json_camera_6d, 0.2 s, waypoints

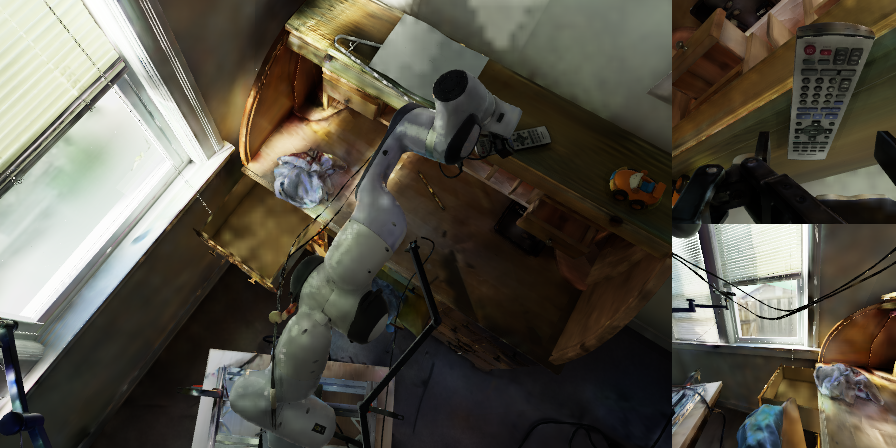R 421 -218 1127, 60 14 79, -21 -93 32, 77. Camera 1666, 0 -32 -95
{"arm": {"position": [0.421, -0.218, 1.127], "rotation": [-0.772, 0.352, 0.529, -0.206, -0.926, 0.316], "gripper": 0.077}}

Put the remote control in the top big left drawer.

{"arm": {"position": [0.424, -0.218, 1.133], "rotation": [-0.773, 0.352, 0.529, -0.206, -0.926, 0.315], "gripper": 0.071}}
